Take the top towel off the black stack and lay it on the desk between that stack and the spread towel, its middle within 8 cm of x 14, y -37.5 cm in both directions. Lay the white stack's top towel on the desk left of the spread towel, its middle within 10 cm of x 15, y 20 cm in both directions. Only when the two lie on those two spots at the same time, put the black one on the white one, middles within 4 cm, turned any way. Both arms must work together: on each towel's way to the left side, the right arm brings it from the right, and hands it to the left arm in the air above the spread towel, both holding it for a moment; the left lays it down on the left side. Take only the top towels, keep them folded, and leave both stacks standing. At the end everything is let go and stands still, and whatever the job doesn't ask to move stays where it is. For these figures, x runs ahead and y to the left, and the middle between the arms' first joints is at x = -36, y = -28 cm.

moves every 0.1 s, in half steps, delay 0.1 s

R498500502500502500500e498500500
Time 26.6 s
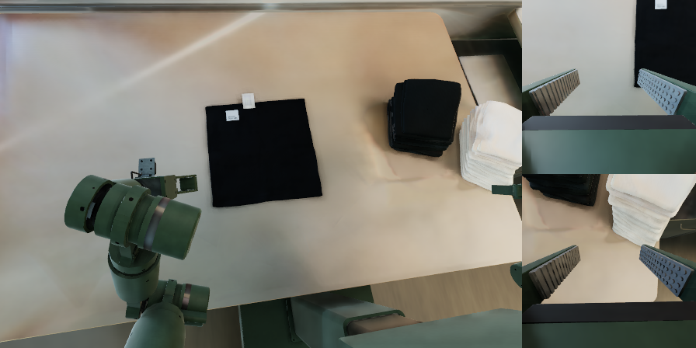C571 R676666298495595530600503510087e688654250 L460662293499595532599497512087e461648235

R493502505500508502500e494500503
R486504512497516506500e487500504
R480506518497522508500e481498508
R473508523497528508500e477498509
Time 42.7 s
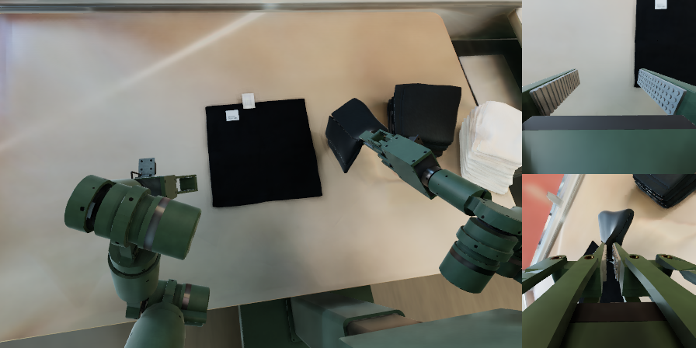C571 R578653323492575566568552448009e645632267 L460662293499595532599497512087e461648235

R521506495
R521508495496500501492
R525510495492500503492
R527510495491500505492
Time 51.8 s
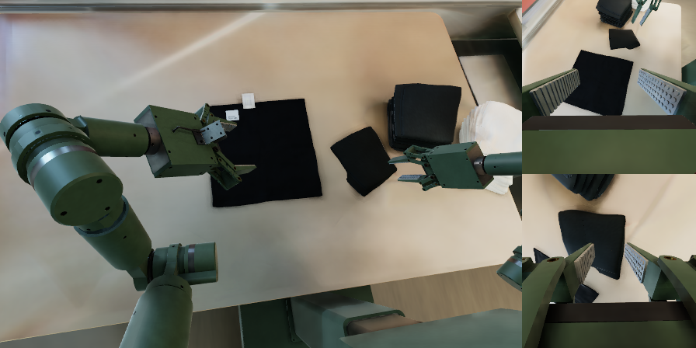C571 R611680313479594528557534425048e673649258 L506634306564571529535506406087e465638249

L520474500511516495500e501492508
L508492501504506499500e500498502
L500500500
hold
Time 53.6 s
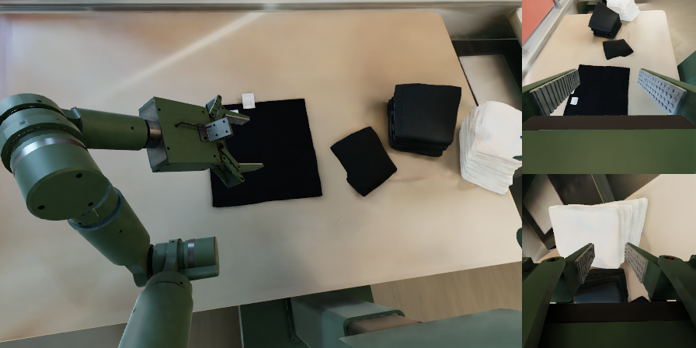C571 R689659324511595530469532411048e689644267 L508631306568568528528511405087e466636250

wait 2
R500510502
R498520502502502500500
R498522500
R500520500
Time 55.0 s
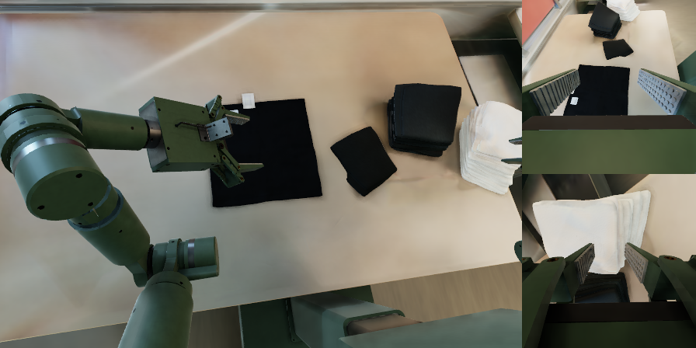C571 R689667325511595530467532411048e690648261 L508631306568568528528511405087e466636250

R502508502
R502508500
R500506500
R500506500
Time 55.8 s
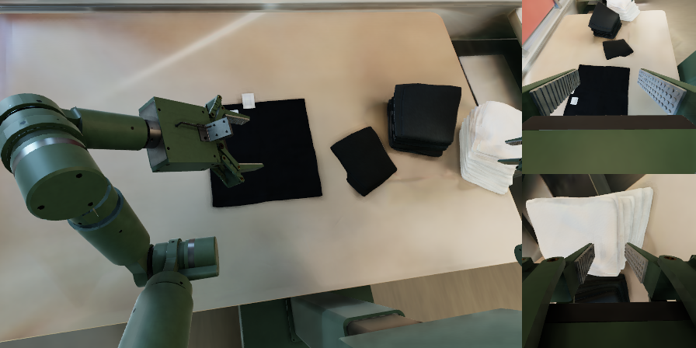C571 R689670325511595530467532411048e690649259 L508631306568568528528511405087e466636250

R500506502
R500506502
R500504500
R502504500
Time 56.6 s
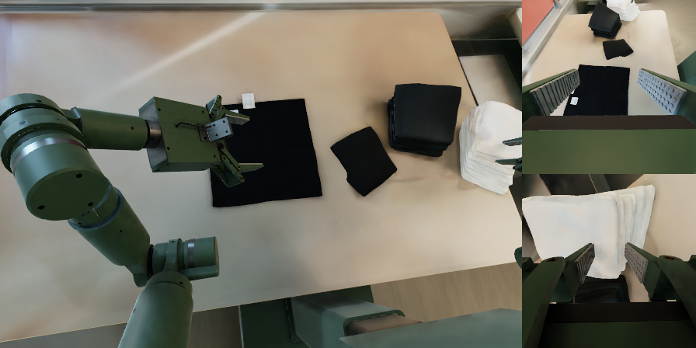C571 R689672326511595530467532411048e690650258 L508631306568568528528511405087e466636250

hold
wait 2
R502500500500502500460 L500500500498500500474
R502498500500502500460 L500500500498500500474
R500498500500502500463 L500498500500498500480
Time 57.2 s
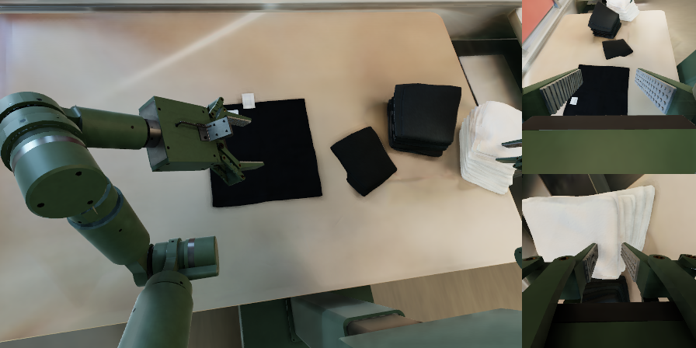C571 R689672326512595530466532412017e690650258 L508631306568569527528510404061e466636250

R500500500500502500483
R500500500500500500492 L502500500500500500506
R500500500500500500492
R500500500500500500492
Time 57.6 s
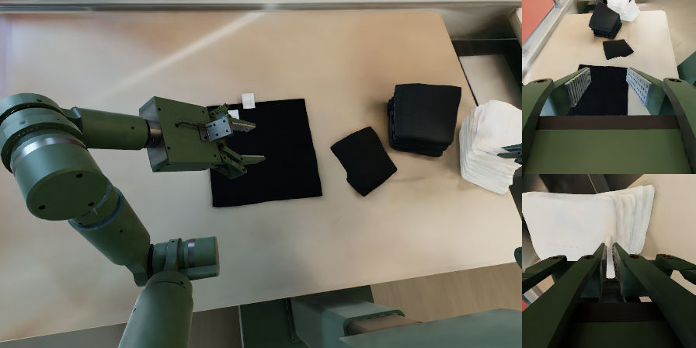C571 R689672326512595530466532412009e690649258 L508631306567568528529510405058e466636250

hold
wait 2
R504472517508500497492e500492512
R513396558528498489492e504468549
R523310592549496482492e505436587
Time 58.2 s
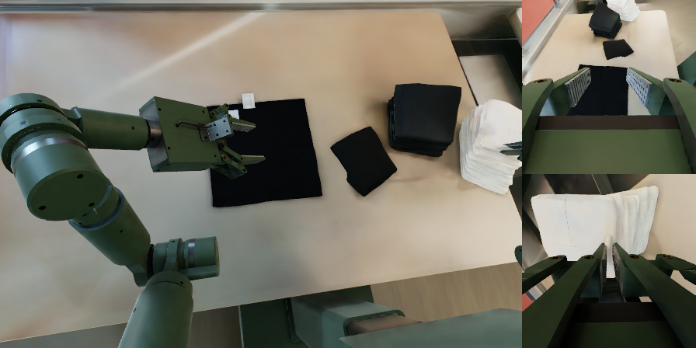C571 R690665329514592536467538414009e690647261 L508631306567568528529510405058e466636250

R529252594561496477492e507412604
R528238568564500476492e510398600
R524272535555502481492e508406578
R514356514534502488492e506436547
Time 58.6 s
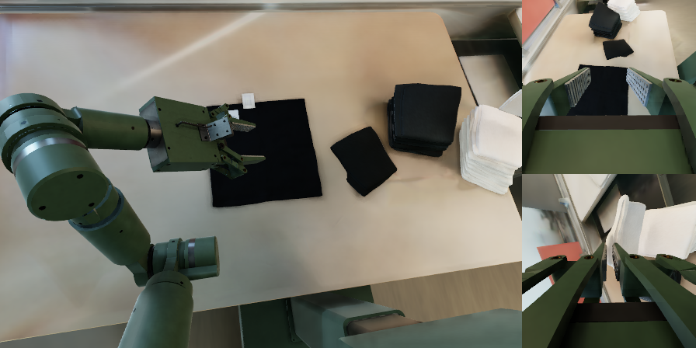C571 R696616345527566570477575438009e692631279 L508631306567568528529510405058e466636250

R504446502513502496492e502474516
R500490500
hold
hold
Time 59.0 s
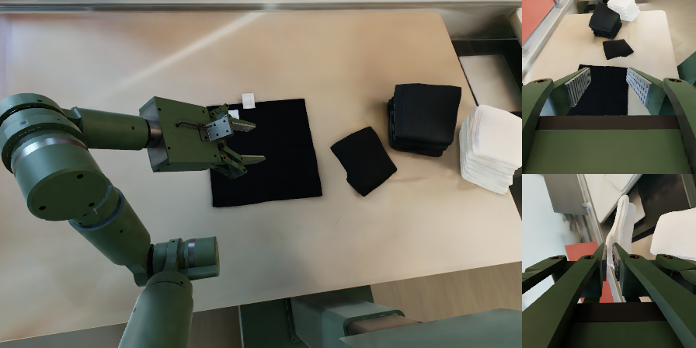C571 R697603346530558576480582446009e693624284 L508631306567568528529510405058e466636250

hold
hold
hold
hold
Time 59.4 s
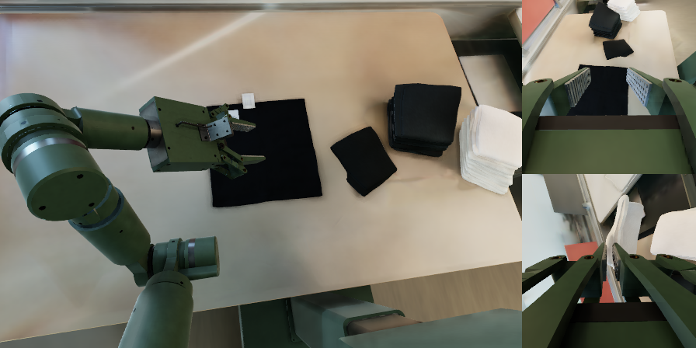C571 R697603346530558576480582446009e693624284 L508631306567568528529510405058e466636250

hold
hold
hold
hold
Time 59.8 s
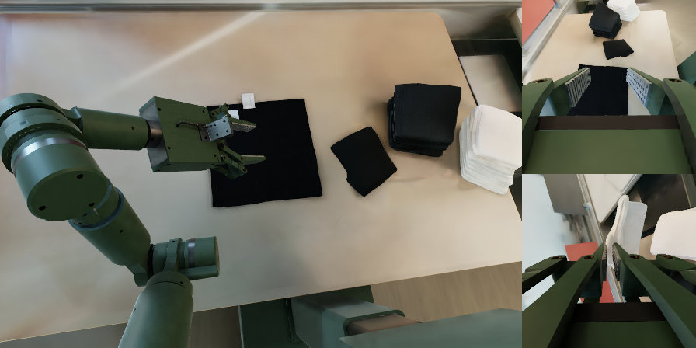C571 R697603346530558576480582446009e692624284 L508631306567568528529510405058e466636250

hold
hold
R487502508500496502492e496500500
R448512528496486503492e484502502
R393528549491474505492e465502504
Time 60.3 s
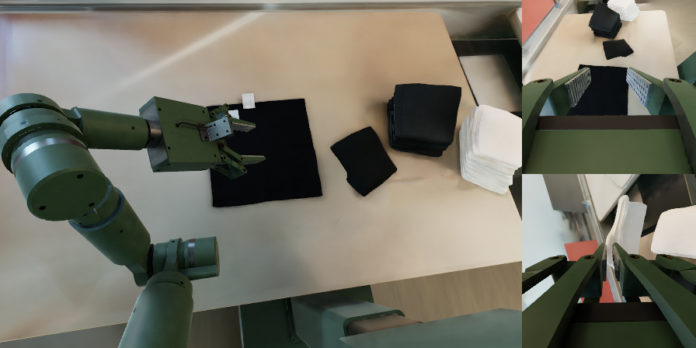C571 R692604349525559577481581444009e690624285 L508631306567568528529510405058e466636250

R337542562487462510492e449504504
R289560558480454516492e435502504
R247572539475450521492e425500501
R217580507472446529492e420500496
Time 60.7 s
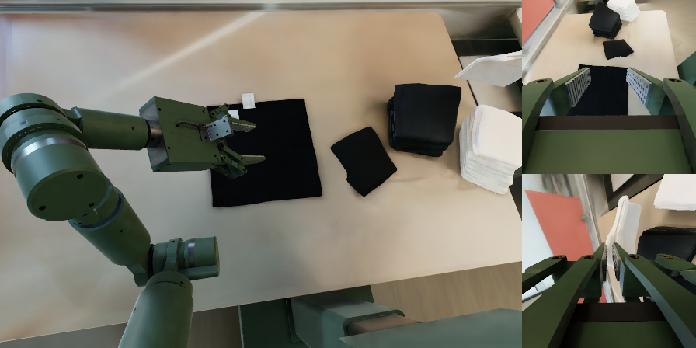C571 R647617361492570571493571429009e678625285 L508631306567568528529510405058e466636250

R202580469468446534492e416500492
R203572429461450537492e417494490
R219558396457456537492e419492486
R249540376457462535492e424492482
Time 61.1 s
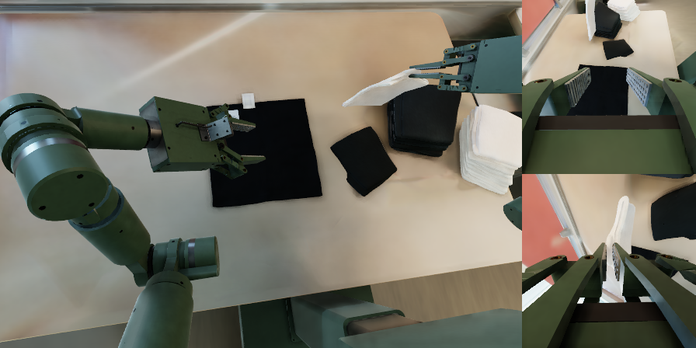C571 R583632347449577538507548412009e661624283 L508631306567568528529510405058e466636250

R288522371458470533492e434492482
R335510385463478526492e448492483
R382502409471484519492e459494487
R434498445483492510492e477496491
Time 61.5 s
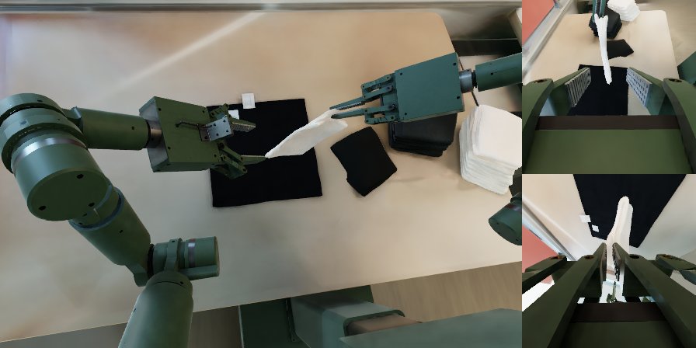C571 R545634323429570507516525404009e650622280 L508631306567568528529510405058e466636250

R478500481494498503492e492500497
R496500498
hold
hold
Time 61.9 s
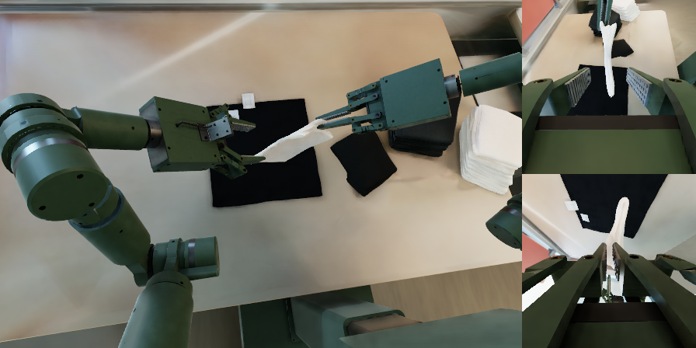C571 R542634321428570504516522404009e647622279 L508631306567568528529510405058e466636250

hold
hold
hold
hold
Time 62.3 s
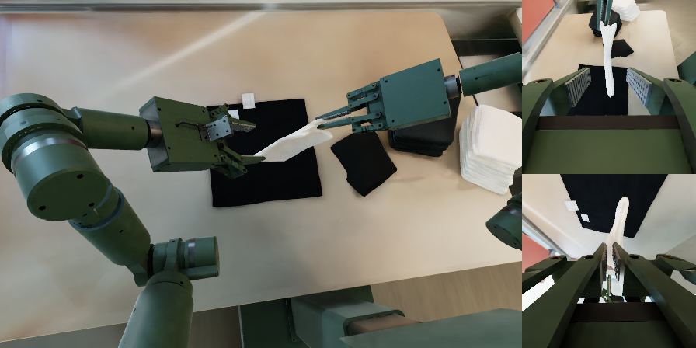C571 R542634321428570504516522404009e647622279 L508631306567568528529510405058e466636250

hold
hold
hold
hold
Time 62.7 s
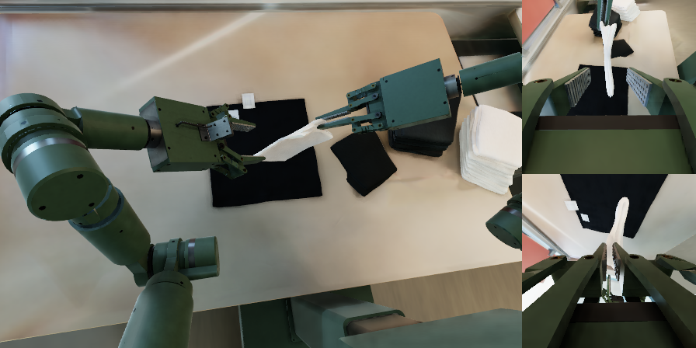C571 R542634321428570504516522404009e647622279 L508631306567568528529510405058e466636250

hold
hold
hold
hold
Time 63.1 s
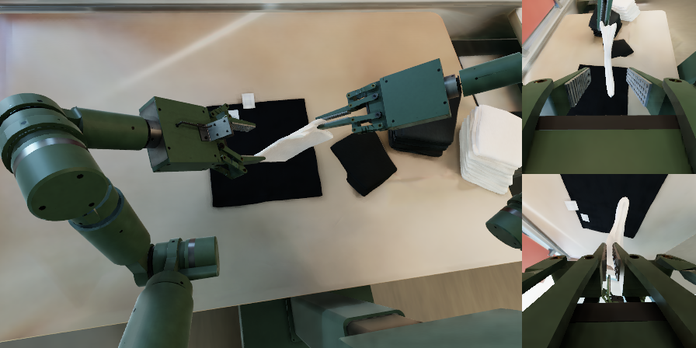C571 R542634321428570504516522404009e647622279 L508631306567568528529510405058e466636250

hold
hold
hold
hold
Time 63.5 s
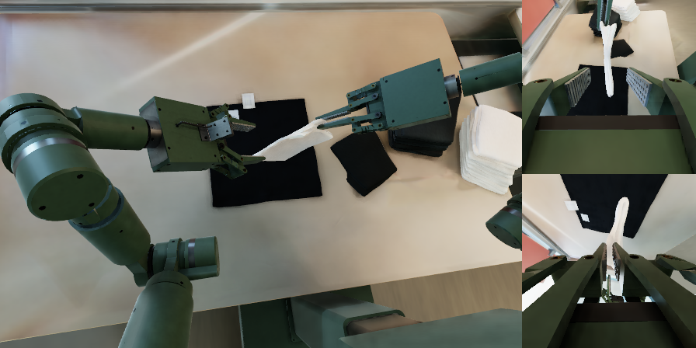C571 R542634321428570504516522404009e647622279 L508631306567568528529510405058e466636250

hold
hold
hold
hold
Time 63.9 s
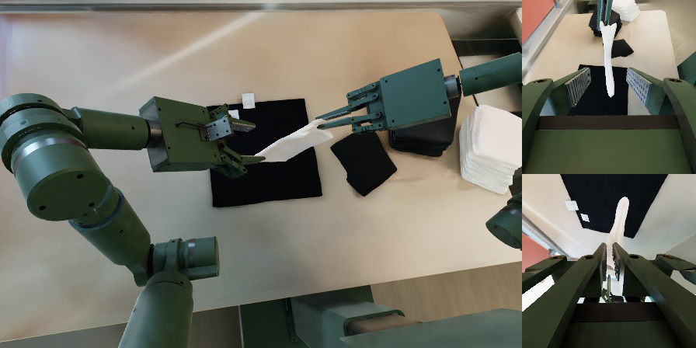C571 R542634321428570504516522404009e647622279 L508631306567568528529510405058e466636250

hold
hold
hold
hold
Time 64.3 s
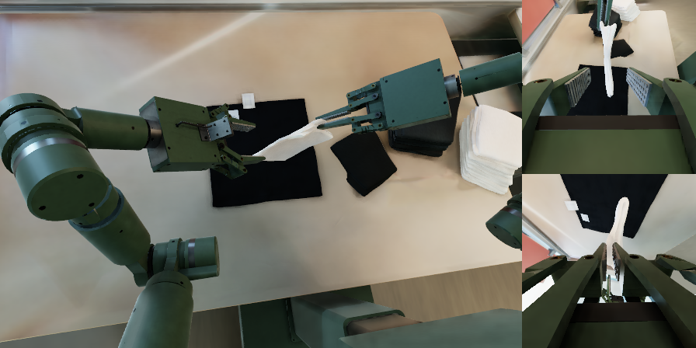C571 R542634321428570504516522404009e647622279 L508631306567568528529510405058e466636250

hold
hold
hold
hold
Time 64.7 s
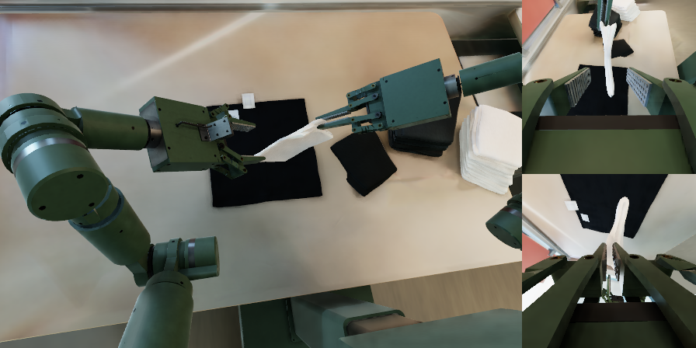C571 R542634321428570504516522404009e647622279 L508631306567568528529510405058e467637250

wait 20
L523524509e512516487
L565566526e533540464
L571574525e535542460
L535540508e517520480
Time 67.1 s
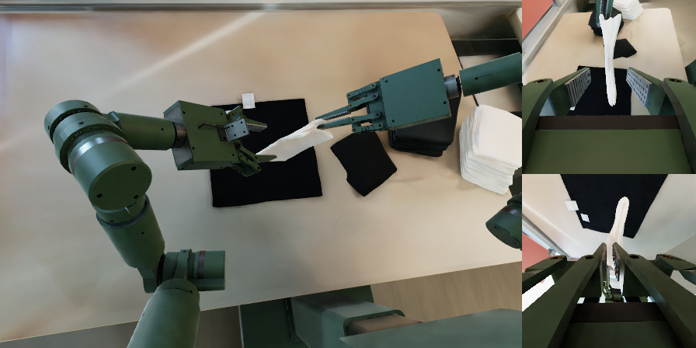C571 R542634321428570504516522404009e647622279 L518641311567568528529511405058e470641246

L506510499
hold
hold
hold
L500500502500500498460
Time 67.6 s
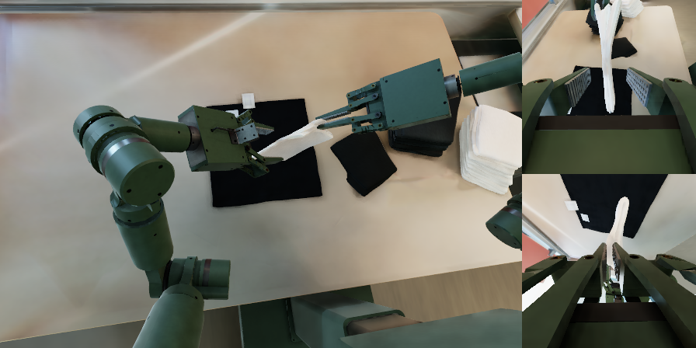C571 R542634321428570504516522404009e647622279 L519642310567568528529510405058e471643244

L500498502500502498460
L500500500500502500460
L500500500500500500472
L500500500500500500491
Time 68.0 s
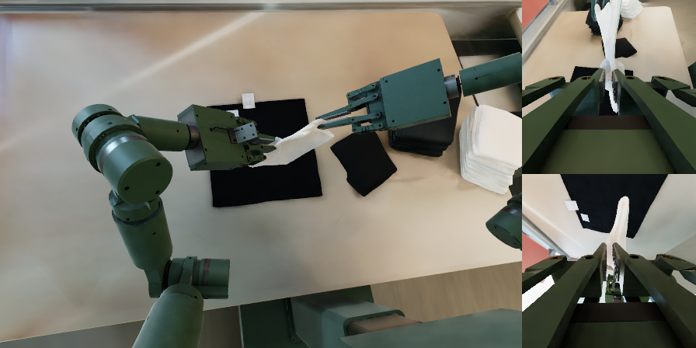C571 R542634321428570504516522404009e647622279 L519642311568568527528510405009e471643245

L500500500500500500492
L500500500500500500492
R500498500502500500540
R502498498502498500540
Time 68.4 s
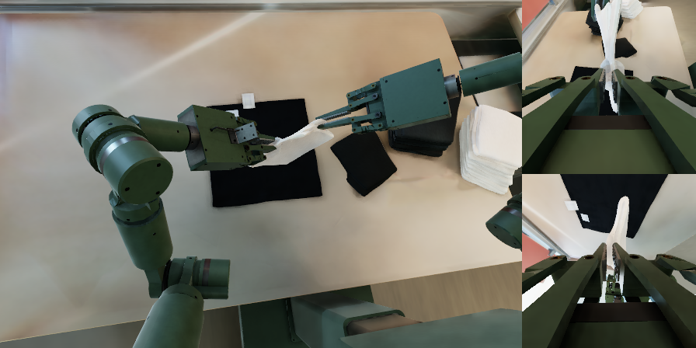C571 R542634321428570504516523404011e647622279 L519642311568568527528510405009e471643244

R504496499500498500536
R508494501500500500516
R514486500
R518482498
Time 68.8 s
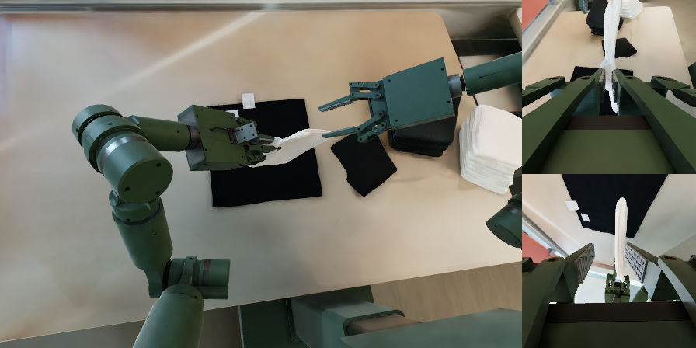C571 R544633321428570504517523404048e648622280 L519642311568568527528510405009e471643244

R518480500
R518480500
R512486500e494500497
R504494500e491504495
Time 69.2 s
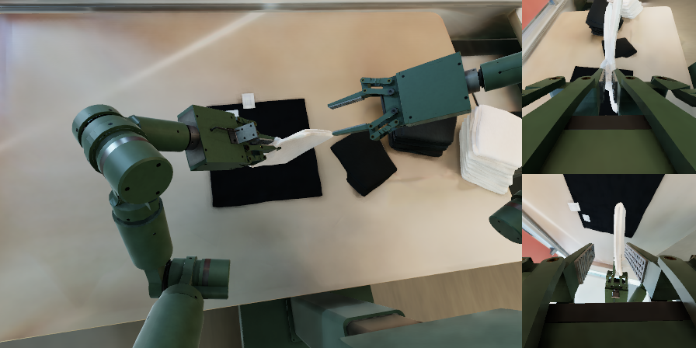C571 R548629320428570504517523404048e649621281 L519642311568568527528510405009e471643244

hold
hold
hold
L501500506e495496505
L498502518501506508492e482484516
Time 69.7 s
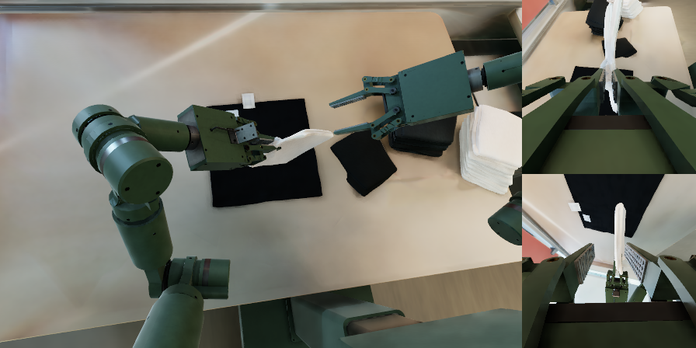C571 R548629320428570504517523404048e648621280 L519642311568568527528510405009e469641246

L492506535504512517492e464468532
L481512552507516525492e447452540
L466520564506516533492e434436546
L440526575503512537492e426420547
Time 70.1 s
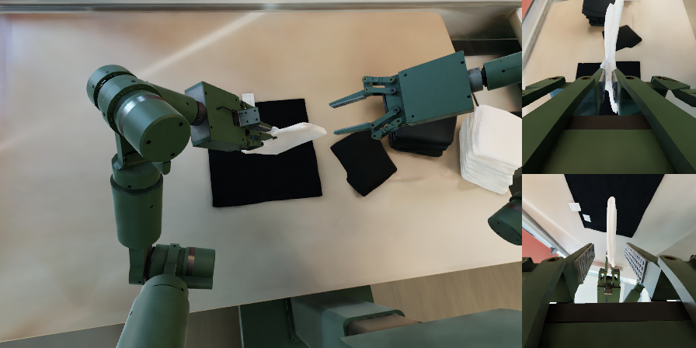C571 R548629320428570504517523404048e648621280 L516645322557579523515518403009e460632253

L411530584503508541492e422408543
L376530587502502545492e423398537
L344524583501496544492e424394527
L317514576501492542492e430392515
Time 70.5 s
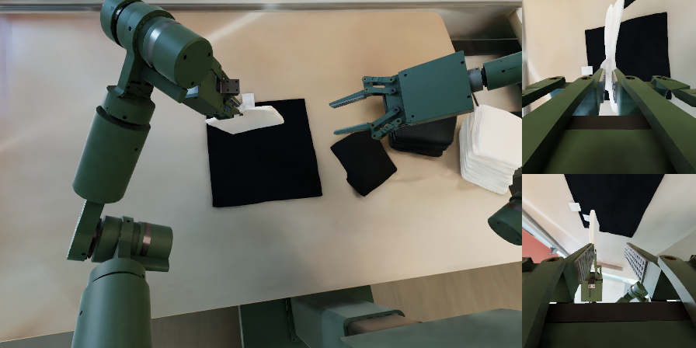C571 R548629320428570504517523404048e648621280 L490652340530593523506522403009e444612260

L302502566501486540492e437398504
L304490550502484534492e446410495
L325480533502486529492e457426491
L361480517501488520492e469446490
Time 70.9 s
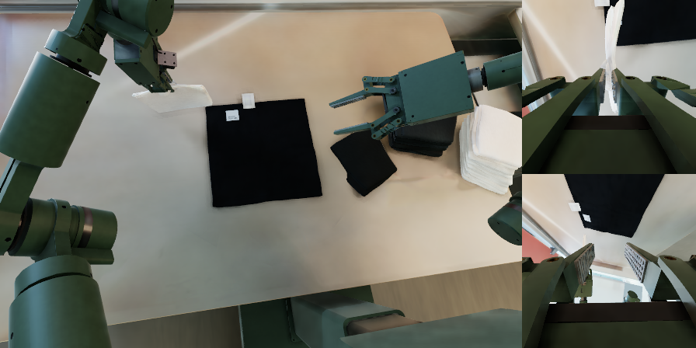C571 R548629320428570504517523404048e648621280 L454652350506597525509525404009e433595261

L417486506500492512492e483468494
L469494502500496504492e494488497
L496498501
hold
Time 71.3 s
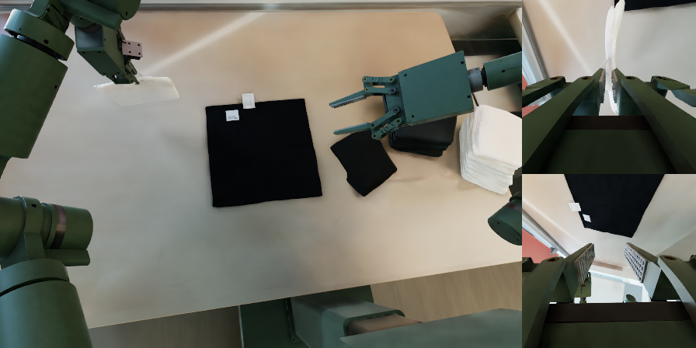C571 R548629320428570504517523404048e648621280 L439650352497597525512526404009e430589260

hold
hold
L500512496
L501522490
L500526488
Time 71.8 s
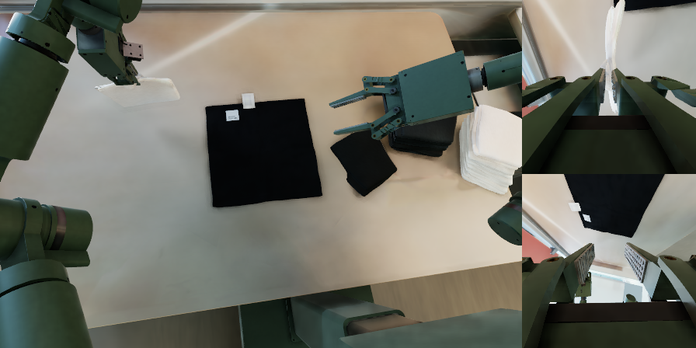C571 R548629320428570504517523404048e648621280 L440652351497597526512526404009e429590259

L500526488
L501526488e499536490
L501528490500500502492e501538492
L503528490
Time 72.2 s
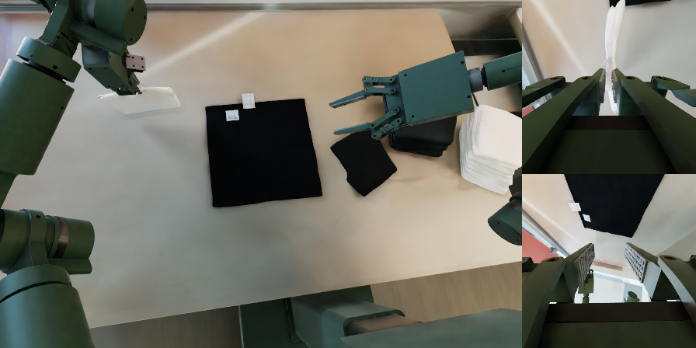C571 R548629320428570504517523404048e648621280 L440656349497597526512526404009e428595257

L501516492
L500512486502500500492
L502514480
L501516476502500500492
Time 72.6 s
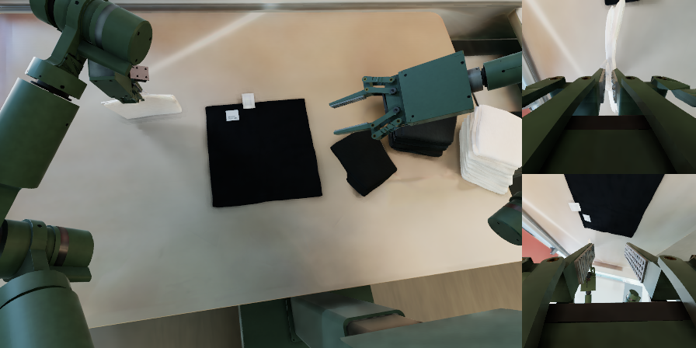C571 R548629320428570504517523404048e648621280 L440661346496596527511527404009e425599254

L501514476
L501516474502500500492
L503516476e485526474
L501512476506498501492
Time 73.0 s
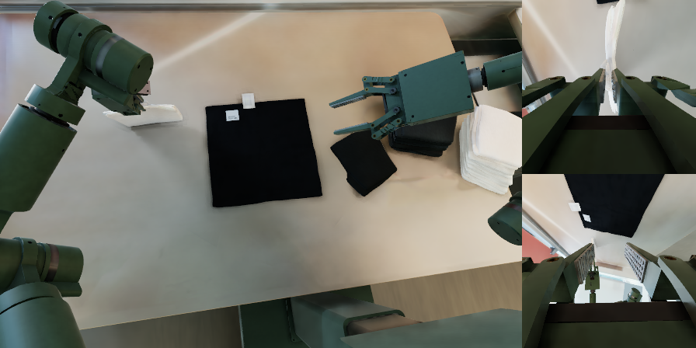C571 R548629320428570504517523404048e648621280 L441663340496596528511528405009e421604248

L503510474510498501492
L501512472510500501492
L501510472508500501492
L501510472508500501492
